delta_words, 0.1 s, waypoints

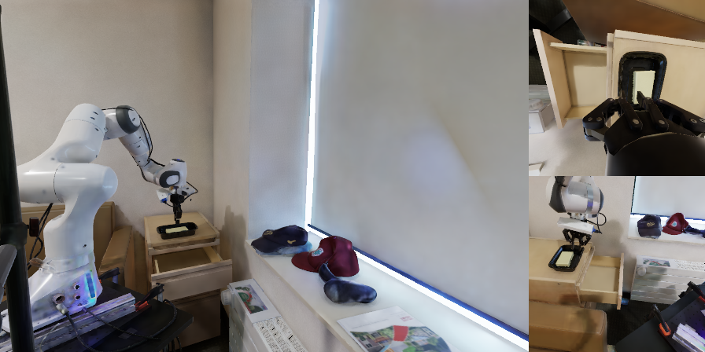R -478 445 1400, -10 98 17, -46 -20 86, 30. Camera 543, 0 13 99, 100 -2 0

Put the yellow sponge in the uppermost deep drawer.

R left 20 down 20 away 50 tipnear 2 tipright 1 open 1
